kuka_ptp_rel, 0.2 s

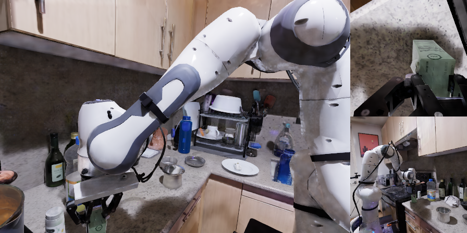R joints 25 13 3 -126 -1 139 47, 494 263 83, 1 0 -100, 33 94 0, 35. Camera 96 488 470, 57 -81 -16, -81 -58 7

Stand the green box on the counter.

PTP_REL {A1 -0.17, A2 -1.62, A3 0.15, A4 0.62, A5 0.15, A6 -2.23, A7 -0.12}
GRIP(0.3)
